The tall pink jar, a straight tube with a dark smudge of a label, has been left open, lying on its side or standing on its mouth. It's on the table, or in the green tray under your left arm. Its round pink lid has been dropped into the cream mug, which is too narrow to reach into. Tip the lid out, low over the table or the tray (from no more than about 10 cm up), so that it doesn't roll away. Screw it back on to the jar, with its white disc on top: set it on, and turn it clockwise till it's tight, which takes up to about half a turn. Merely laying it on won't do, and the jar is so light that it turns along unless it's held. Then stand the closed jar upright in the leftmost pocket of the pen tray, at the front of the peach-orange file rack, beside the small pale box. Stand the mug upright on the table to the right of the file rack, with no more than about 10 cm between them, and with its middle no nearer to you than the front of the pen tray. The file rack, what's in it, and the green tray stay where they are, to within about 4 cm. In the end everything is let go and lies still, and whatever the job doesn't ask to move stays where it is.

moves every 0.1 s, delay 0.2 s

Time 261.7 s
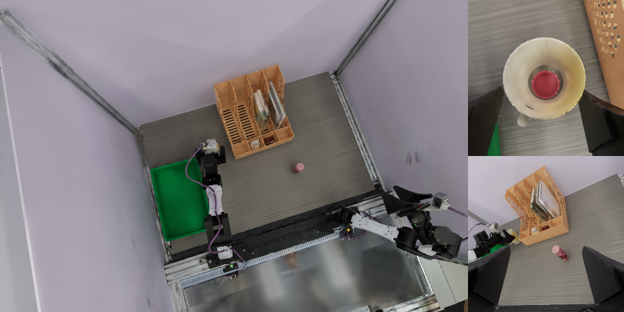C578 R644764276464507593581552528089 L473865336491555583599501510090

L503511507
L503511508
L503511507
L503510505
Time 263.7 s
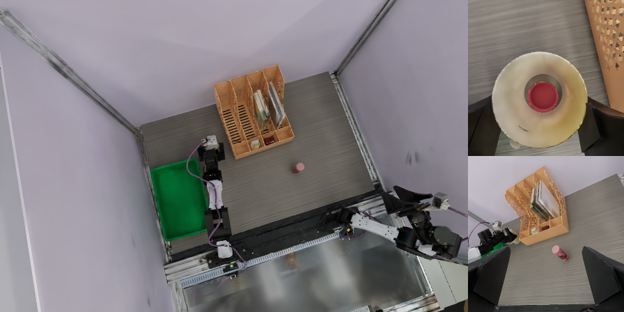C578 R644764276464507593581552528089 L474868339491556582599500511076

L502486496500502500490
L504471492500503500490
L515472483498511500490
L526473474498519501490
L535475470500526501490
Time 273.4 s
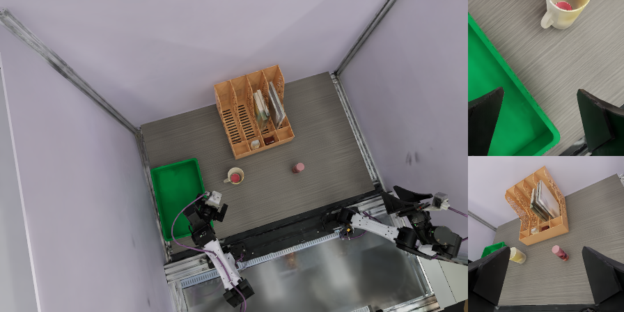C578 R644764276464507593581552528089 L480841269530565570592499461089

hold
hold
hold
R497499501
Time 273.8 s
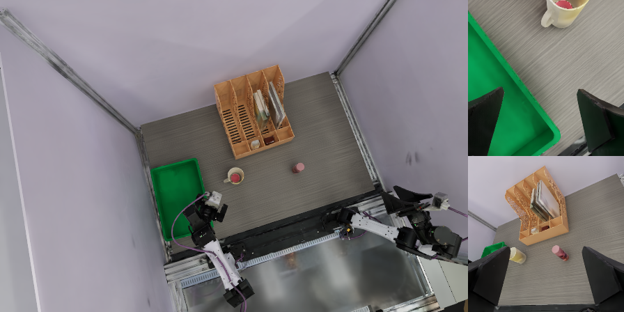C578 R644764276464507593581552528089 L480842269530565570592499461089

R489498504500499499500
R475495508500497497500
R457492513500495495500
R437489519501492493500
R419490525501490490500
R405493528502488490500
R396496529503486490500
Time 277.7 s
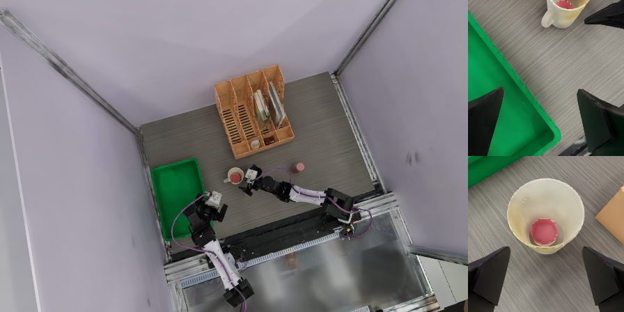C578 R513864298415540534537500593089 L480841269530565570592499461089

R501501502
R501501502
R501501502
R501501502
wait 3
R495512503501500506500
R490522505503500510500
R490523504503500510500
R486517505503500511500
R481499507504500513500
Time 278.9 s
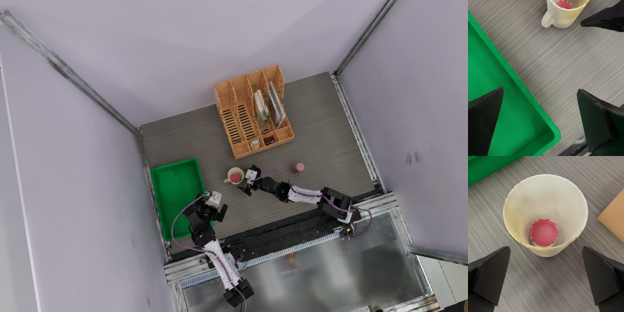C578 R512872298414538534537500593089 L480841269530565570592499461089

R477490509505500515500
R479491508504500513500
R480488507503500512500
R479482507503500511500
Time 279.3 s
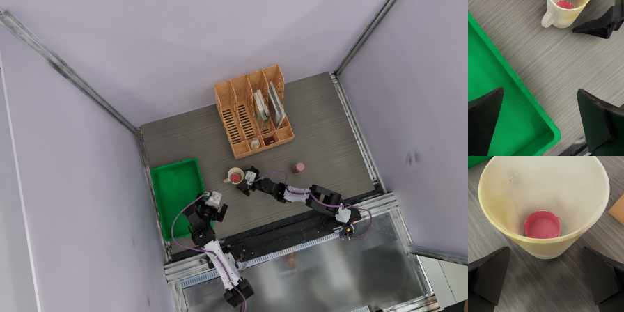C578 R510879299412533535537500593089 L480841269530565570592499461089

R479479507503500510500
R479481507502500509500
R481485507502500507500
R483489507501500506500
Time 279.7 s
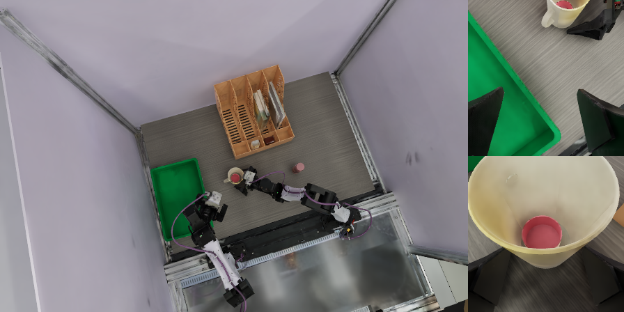C578 R506879301411528536537500593089 L480841269530565570592499461089

R486489505501500505500
R488487504501500505500
R489485503501500505500
R490484504501500505500
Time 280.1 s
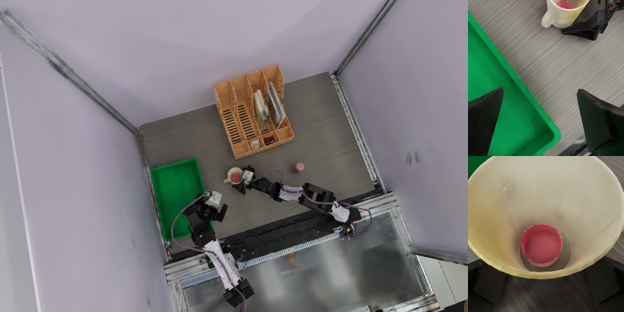C578 R505880301411527536537500593089 L480841269530565570592499461089

R490484504501500505500
R492487503501500505500
R495492501500500503500
R498497500
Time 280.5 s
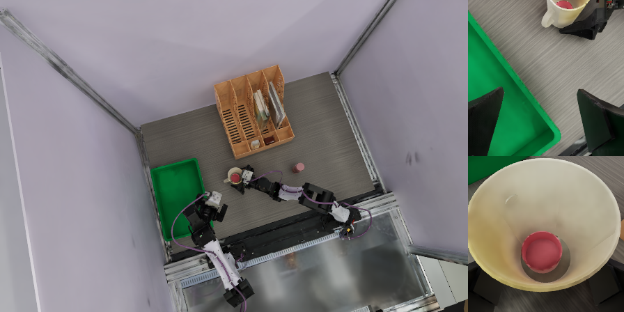C578 R503877302410524536537500593089 L480841269530565570592499461089

hold
hold
hold
hold
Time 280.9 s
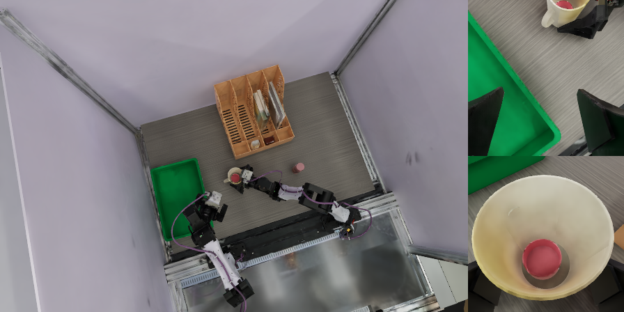C578 R502876302410522536537500593089 L480841269530565570592499461089

R500501499499500500460
R500501500500500500460
R500501500500500500460
R500501500500500499460
R500501500500500500460
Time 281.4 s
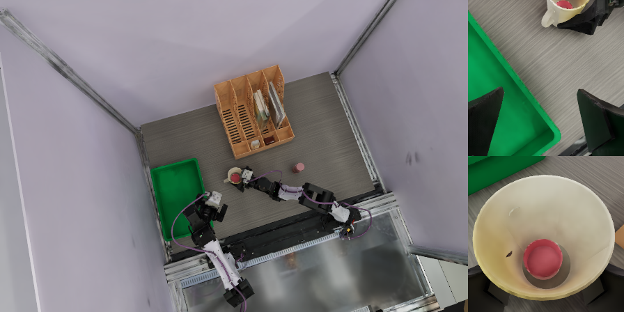C578 R502876302410522536537501593071 L480841269530565570592499461089

R500501500500500500460
R501485499499500499490
R501469498497500499490
R505468493489500497490
R508468488482500497490
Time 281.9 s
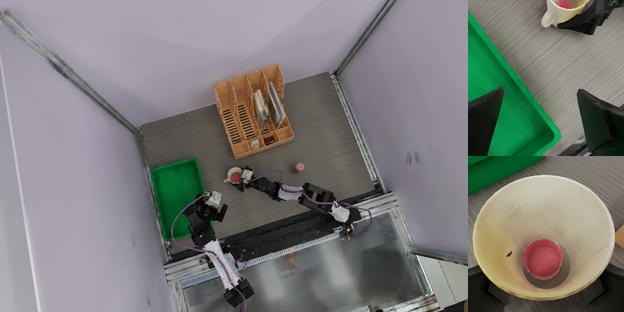C578 R502876302410524536537501593071 L480841269530565570592499461089

R508470484477500498490
R509476482474501497490
R510483481472502496490
R511485480472502495490
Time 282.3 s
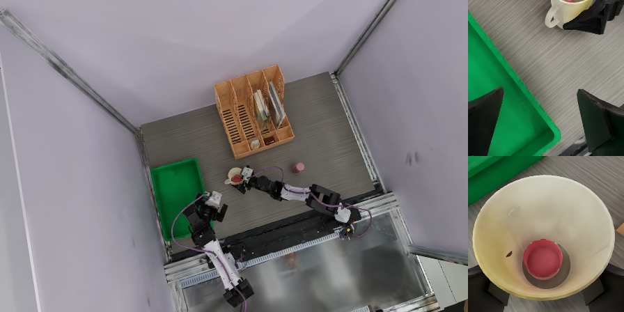C578 R504871298411534531538517591071 L480841269530565570592499461089

R511483480471503495490
R511481480472504495490
R511479481472505495490
R512479480472506495490
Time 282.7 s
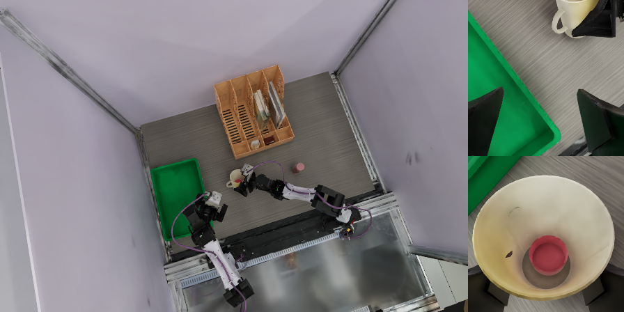C578 R507873293415548522542538582071 L480841269530565570592499461089

R512480479472507494490
R512480479472508493490
R512480480473508493490
R513479480473509493490
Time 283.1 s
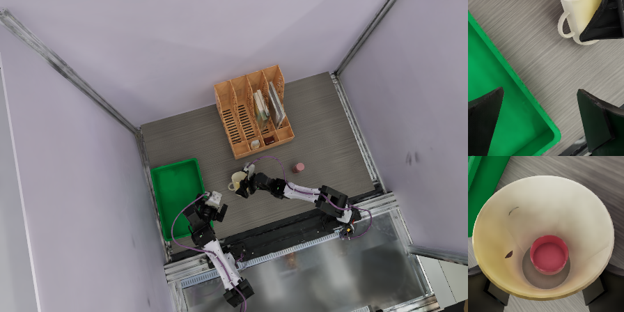C578 R510872287420558514551554567071 L480841269530565570592499461089

R514479479473509492490
R514479480473510492490
R513479480474511491490
R514480480474511491490
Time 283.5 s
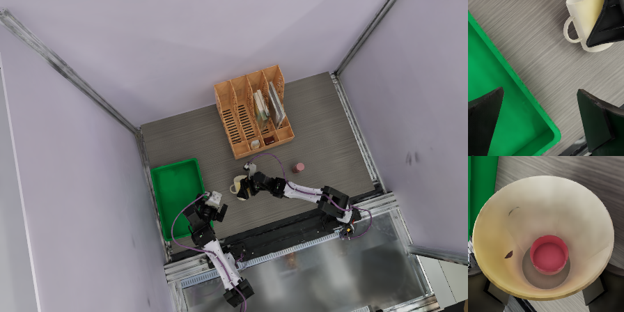C578 R512872282426567504561564546071 L480841269530565570592499461089

R514480479475512490490
R514480479475512490490
R514479478476512489490
R515479479476513488490
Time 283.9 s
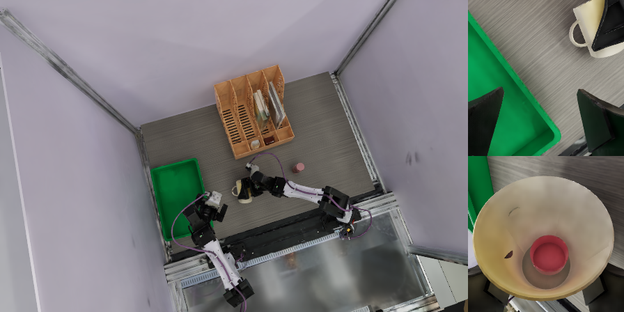C578 R515872277434575496572565523071 L480841269530565570592499461089

R515480478476513488490
R516482477476513487490
R516483476476514486490
R516483475477514485490
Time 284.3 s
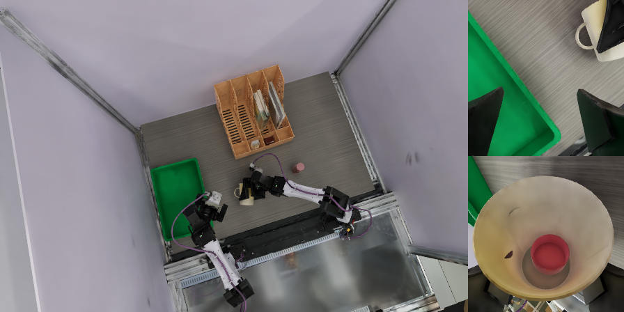C578 R518870273441580488580559498071 L480841269530565570592499461089

R516484474477514485490
R516486472477514484490
R517487471477514483490
R517487471478514483490
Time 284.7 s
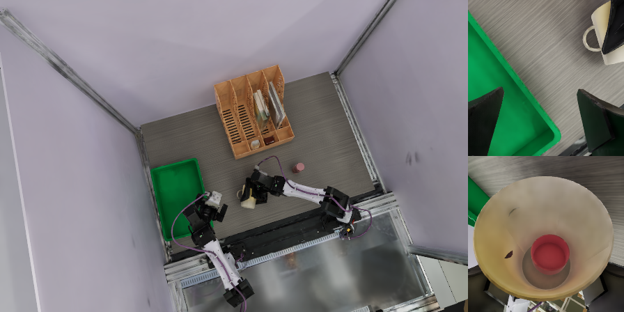C578 R520869269449583479585546475071 L480841269530565570592499461089

R517487473478514483490
R518489474478513483490
R517487479479510487490
R515486483479507492490
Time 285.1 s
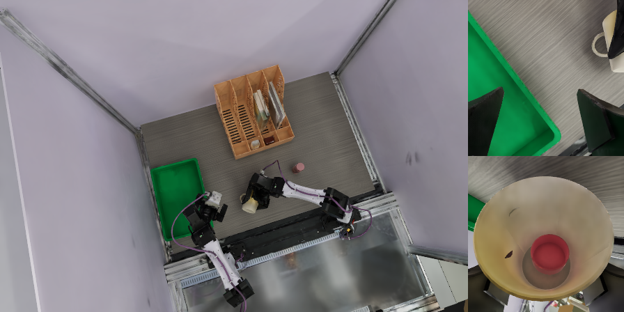C578 R522868264456585471585529456071 L480841269530565570592499461089

R514485489479503497490
R514485494479501501490
R515487498479500503490
R516489498479499504490
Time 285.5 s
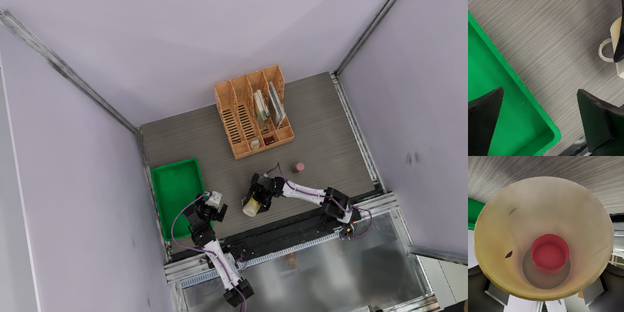C578 R523865262456580460583520447071 L480841269530565570592499461089

R516492494479498504490
R515493493480497505490
R514496491483496504490
R514497492483496504490
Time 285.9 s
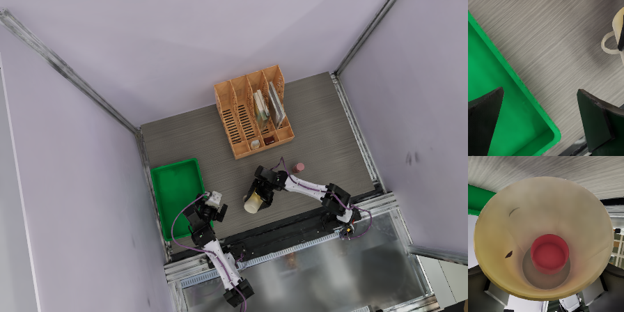C578 R524861265450571450580517442071 L480841269530565570592499461089

R514497493483496504490
R514497493484496504490
R514498492488496502490
R513499490491496501490
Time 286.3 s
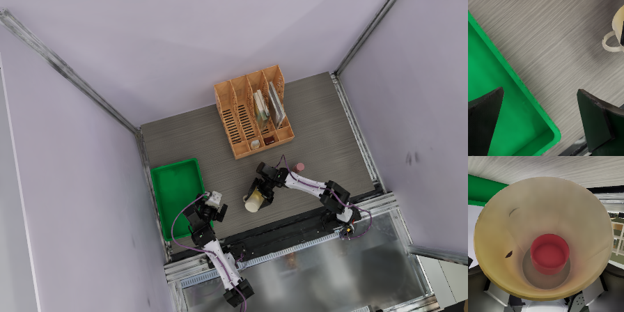C578 R525860267446562443579514441071 L480841269530565570592499461089

R512499488493496500490
R512500488493496500490
R512501488494497499490
R511501490495497499490
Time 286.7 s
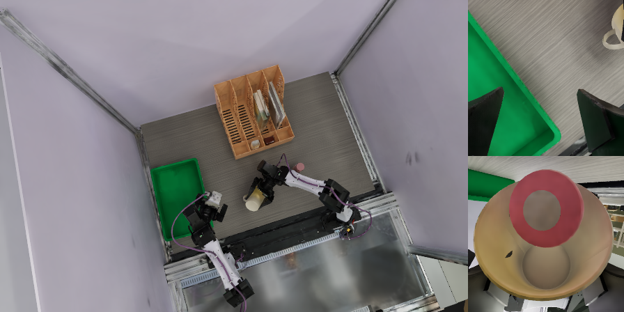C578 R526860267445559440580514441071 L480841269530565570592499461089

R507500494497498499490
R504497497
R502498498
R502498499
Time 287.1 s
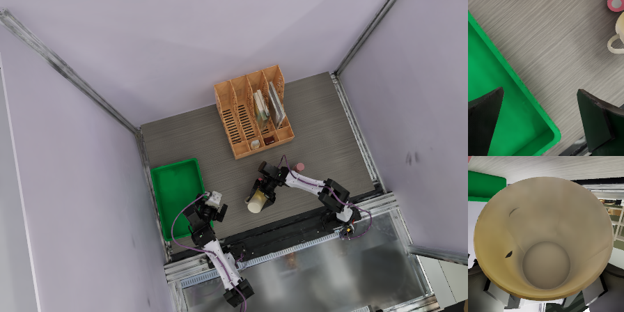C578 R528860265447556437581512443071 L480841269530565570592499461089

hold
hold
hold
hold
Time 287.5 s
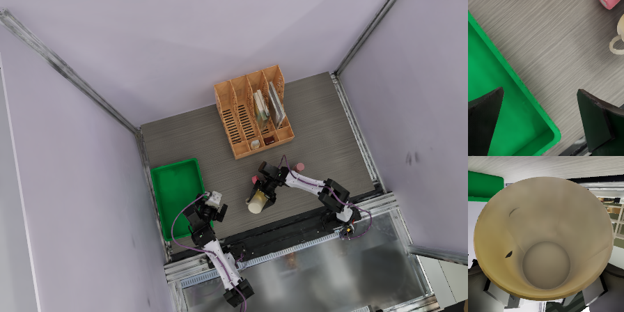C578 R528861264448556436581510443071 L480841269530565570592499461089

R499498501
R499498501
R499498501
R499498501
R499499501
R500475502508499500490
R501452503516498499490
R509434512524497499490
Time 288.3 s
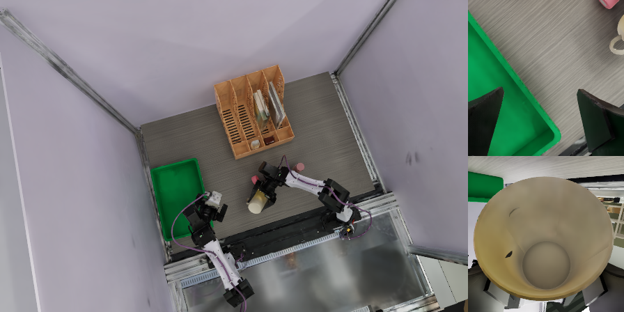C578 R529860264448557436581510443071 L480841269530565570592499461089

R516425519530495500490
R529437523531495497490
R538456528530495492490
R541474534529496490490
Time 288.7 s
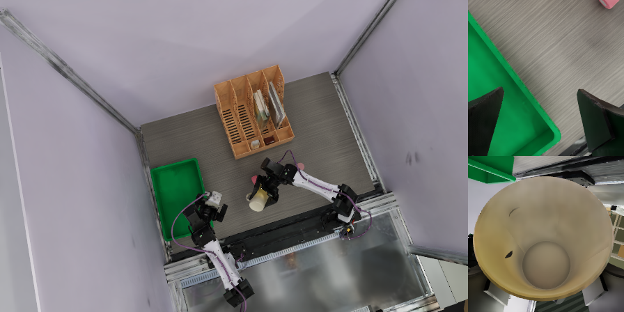C578 R530836268446568449582528450071 L480841269530565570592499461089

R541481539530496489490
R540485539530496491490
R538484538530495492490
R530489529524495494490
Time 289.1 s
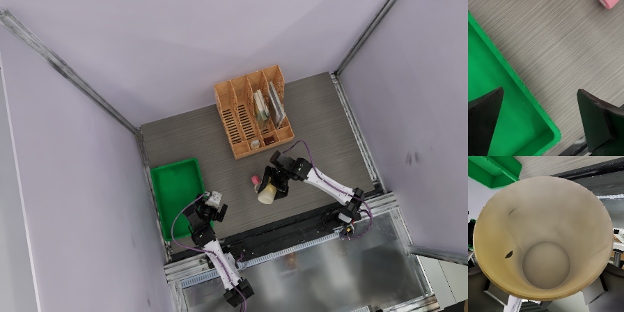C578 R541825279453583469585534461071 L480841269530565570592499461089

R528490533525495495490
R528492536527495495490
R523494532523497496490
R524491537525497497490
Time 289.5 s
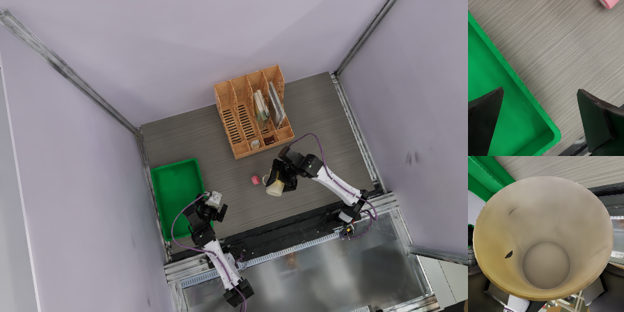C578 R548822285457588482588537471071 L480841269530565570592499461089

R525490540527496497490
R519492535524497497490
R521493541526497497490
R521495544528496497490
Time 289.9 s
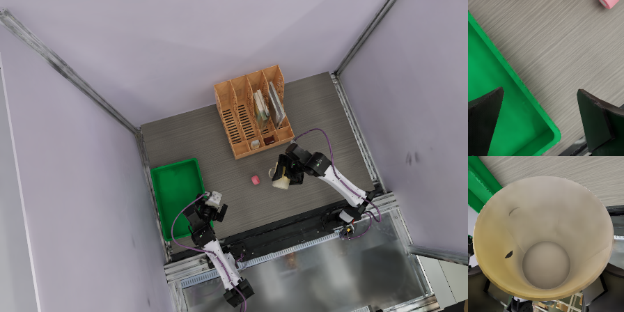C578 R556820293459591497590539481071 L480841269530565570592499461089

R517496539524497498490
R518499545527497499490
R519504549528497498490
R514506543525497498490
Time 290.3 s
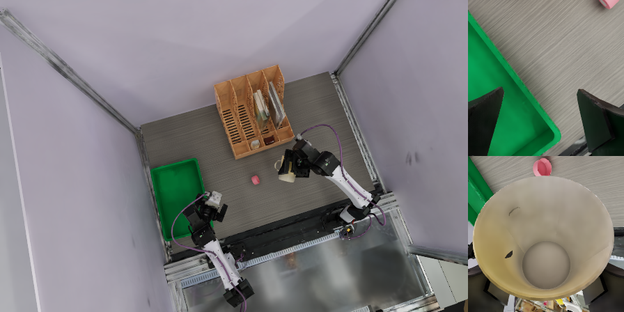C578 R562818300460591511591541491071 L480841269530565570592499461089

R514505550527498498490
R513505553529497498490
R511505548526498498490
R512505552528498499490
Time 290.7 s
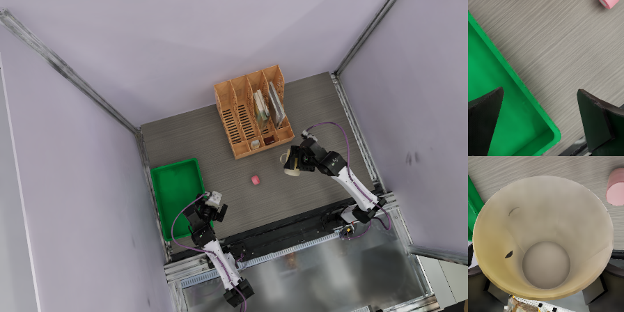C578 R568821308461589525592539502071 L480841269530565570592499461089

R513505556530498499490
R511505552528498499490
R512505556529498499490
R510505558530498500490
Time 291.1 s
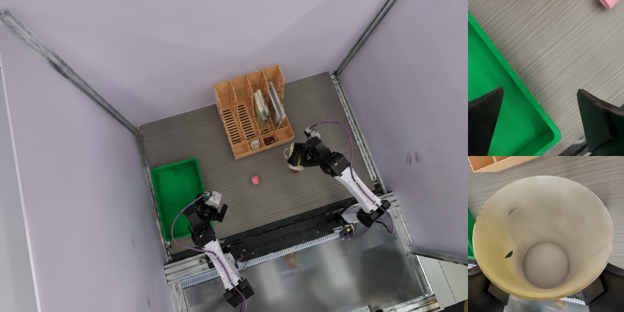C578 R575826318462583540592536513071 L480841269530565570592499461089

R510506555529498500490
R511506557530499500490
R510504560531498500490
R510503558531499500490
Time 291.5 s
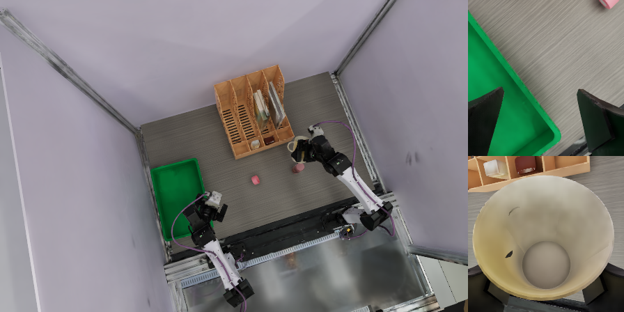C578 R579832326461577551592532521071 L480841269530565570592499461089

R511504560531499500490
R510504559532499501490
R510503559532498501490
R509504559532498502490
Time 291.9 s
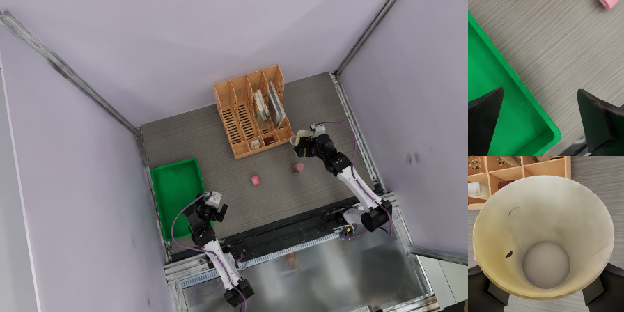C578 R585841337461568562592526529071 L480841269530565570592499461089

R507504559531498502490
R506509559530497502490
R503505548524498501490
R503506545524498501490
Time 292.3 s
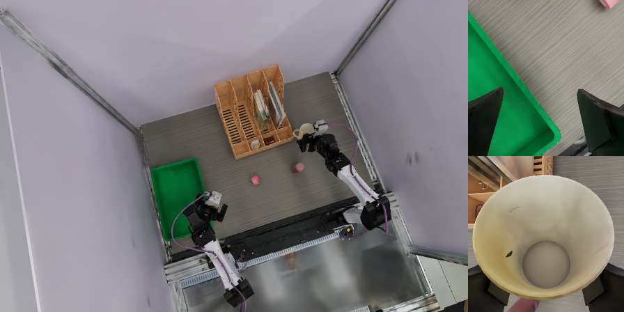C578 R590847349460555573591519536071 L480841269530565570592499461089

R503506545525499501490
R505512548526499502490
R505512540521500501490
R507511540521500501490
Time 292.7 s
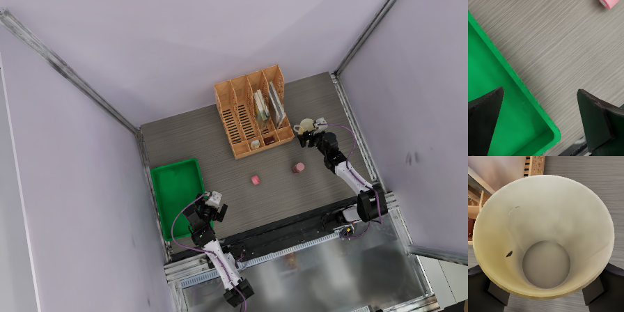C578 R591855358457545579590513541071 L480841269530565570592499461089

R505506540523499502490
R505509542524499502490
R506509533520500501490
R504508527517501501490
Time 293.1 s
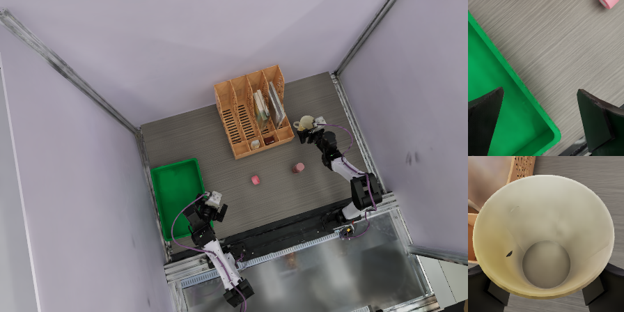C578 R594866367456536582589507545071 L480841269530565570592499461089

R501501523516501502490
R499500523515501502490
R500504521512502502490
R501499520511502501490
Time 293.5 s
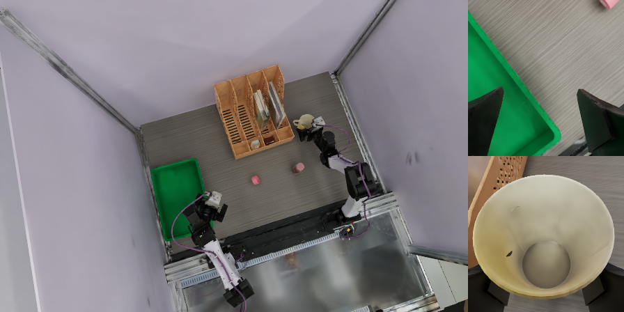C578 R594871370455532583589505546071 L480841269530565570592499461089

R501494520511503502490
R501490520512503502490
R501492520511503502490
R501495519510503502490
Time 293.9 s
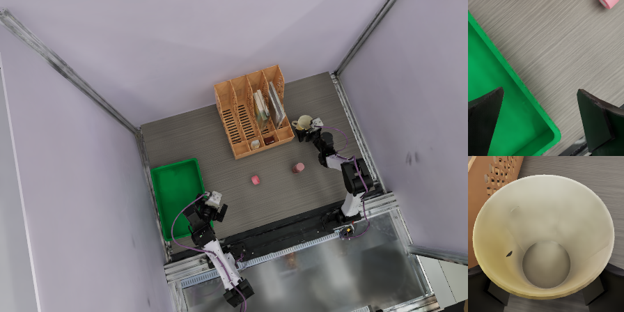C578 R594876371454531583588504547071 L480841269530565570592499461089

R502498517509503501490
R502500516508503501490
R503499514506503501490
R504499513505504501490
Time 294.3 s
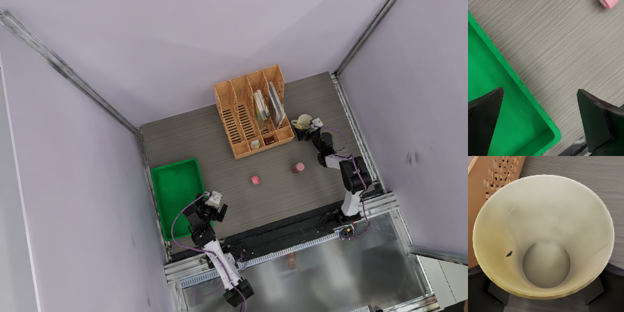C578 R594876373453527584588503548071 L480841269530565570592499461089

R504499511505504500490
R504499511504504500490
R504499511504504500490
R504499511504504500490
R504499510504504500490
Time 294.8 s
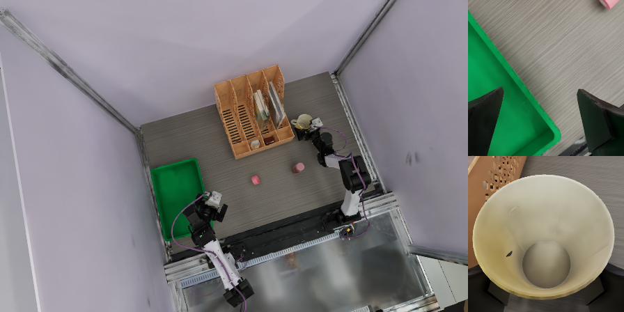C578 R593876373453526585588503548071 L480841269530565570592499461089

R504499507503503500490
R504499505502503500490
R503499503
R502499502
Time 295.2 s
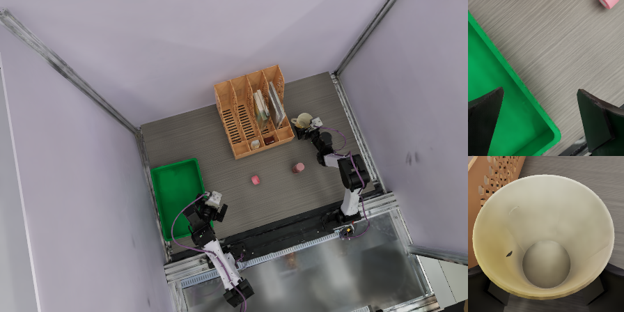C578 R594876375454523586589502546071 L480841269530565570592499461089

R502499501
hold
hold
hold
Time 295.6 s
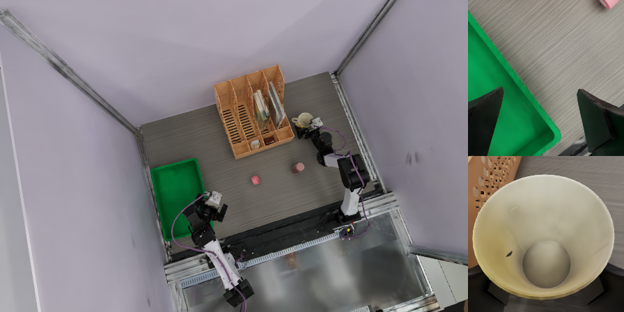C578 R594876376456523587589501545071 L480841269530565570592499461089

R498499500
R498499499
R498499499
R498499499
R498499500
hold
R499499500500499500519
R499499500500499500519
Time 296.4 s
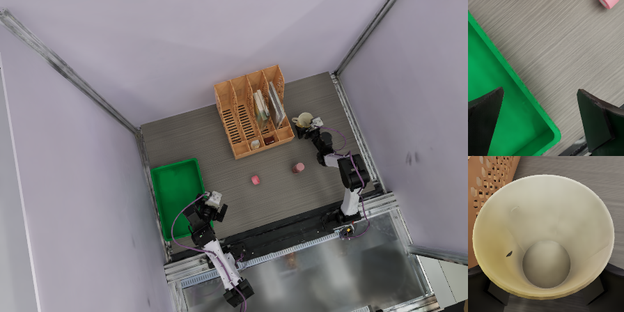C578 R595876376456523587590501545071 L480841269530565570592499461089

R499499500500499500518
hold
hold
hold
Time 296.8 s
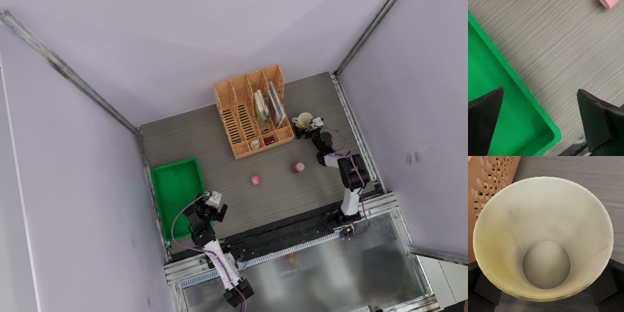C578 R595876376456523587590501545088 L480841269530565570592499461089

hold
R506492488
R511483477
R519470463495500497500
R523457455491500495500
R520449453487498492500
R516455449482496489500
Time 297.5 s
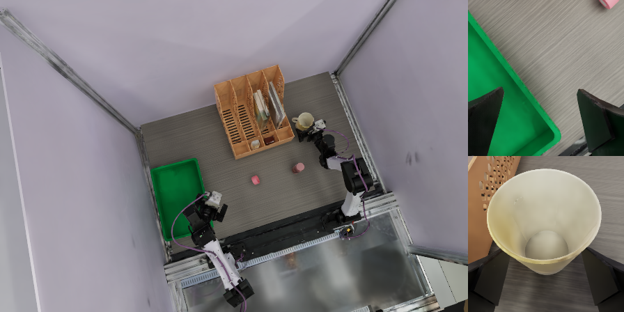C578 R598868369457525587590501544088 L480841269530565570592499461089

R498478444479490485495
R481496443477485482495
R469507449480482482491
R461510451483480483494
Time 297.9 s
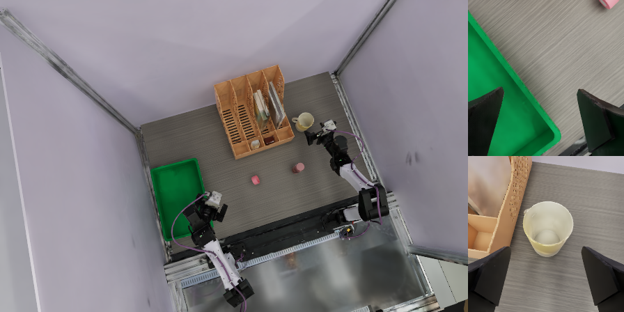C578 R600846358456533583588496548084 L480841269530565570592499461089

R468509457486482485500
R471505461489483486495
R470499463491483486495
R472496466493484488500
